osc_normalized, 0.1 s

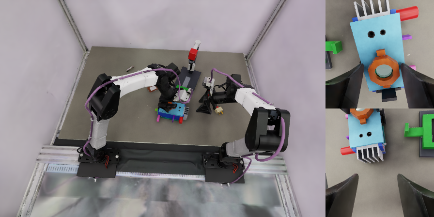R 259 -186 115, 17 84 -52, 94 -30 -18, 65. L 264 -35 93, -17 -46 -87, -94 34 0, 64. Camera -192 -1 869, 49 1 -87, 4 -100 2

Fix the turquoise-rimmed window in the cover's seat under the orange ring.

[0.016, -0.038, 0.016, -0.076, 0.068, -0.041, -0.48, 0.023, 0.037, 0.042, 0.001, -0.010, 0.055, -0.46]
